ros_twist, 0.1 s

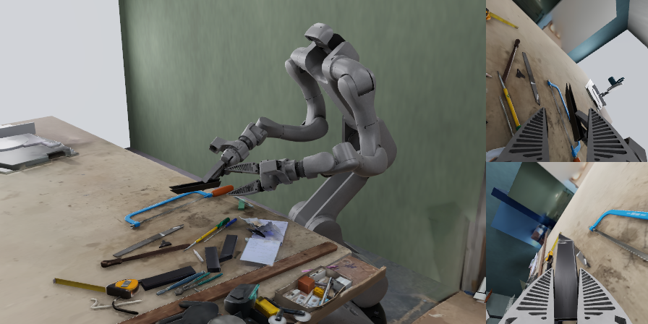R 531 110 133, 79 51 -34, 4 -59 -81, 44. L 476 246 184, 79 -54 -28, -13 -60 79, 75. Camera 974 1751 835, -32 -88 -34, -94 34 0

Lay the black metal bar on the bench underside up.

right_twist: {linear: {x: 0.054, y: -0.003, z: 0.051}, angular: {x: 0.66, y: 0.09, z: -0.13}}
right_gripper: {position: 0.000}
left_twist: {linear: {x: 0.103, y: -0.082, z: -0.008}, angular: {x: -0.64, y: 0.18, z: 0.12}}
left_gripper: {position: 0.075}
